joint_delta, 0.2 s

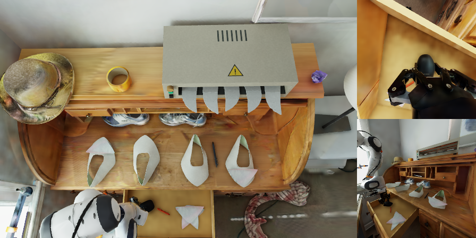R joints 30 46 -2 -157 17 205 71, 289 85 33, 7 -12 -99, 85 53 -1, 60. Camera 335 -145 1435, 34 8 -94, 16 -99 -2

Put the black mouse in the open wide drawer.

R500500500500500500500517
